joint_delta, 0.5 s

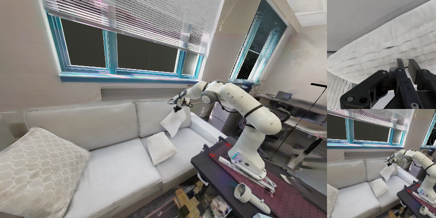R joints 25 64 -33 -82 57 157 150, 789 -43 332, 41 -4 -91, -11 -99 0, 9. Camera -106 819 946, 73 -53 -44, -53 -84 14

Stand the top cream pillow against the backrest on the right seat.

R510537477556495470540499
